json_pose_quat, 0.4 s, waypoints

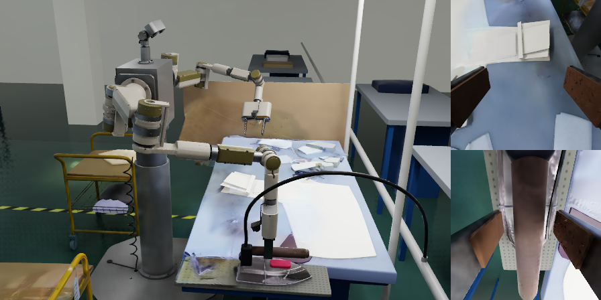R 533 -579 98, 0 0 -100, 0 100 0, 55. L 443 341 196, -6 -70 -71, -99 15 -7, 83. Camera 525 -1773 869, -10 93 -34, 99 11 0
{"right": {"position": [0.533, -0.579, 0.098], "rotation": [0.001, -0.001, -1.000, 0.000], "gripper": 0.055}, "left": {"position": [0.443, 0.341, 0.196], "rotation": [0.265, 0.591, -0.712, 0.271], "gripper": 0.083}}

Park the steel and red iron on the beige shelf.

{"right": {"position": [0.533, -0.578, 0.118], "gripper": 0.084}, "left": {"position": [0.440, 0.336, 0.192], "rotation": [0.268, 0.588, -0.714, 0.269], "gripper": 0.084}}
